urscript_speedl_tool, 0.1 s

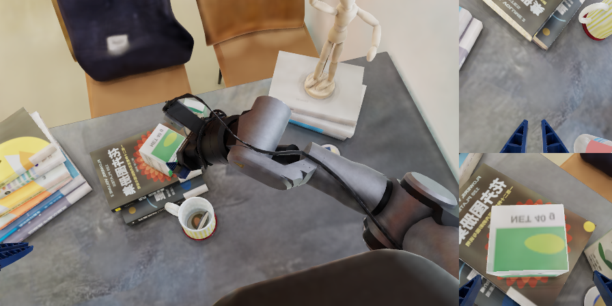R -105 755 332, -57 77 29, 49 3 87, 97. L -390 713 103, 50 80 34, 84 -34 -43, 11. Camera 902, 0 92 39, 100 0 0

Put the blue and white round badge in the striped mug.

speedl(in_tool([-0.134, 0.215, 0.037, -0.02, -0.01, -0.13]), a=5) # right
rq_move(47) # right
speedl(in_tool([0.000, 0.000, 0.000, 0.00, 0.00, 0.00]), a=5) # left
rq_move(227) # left
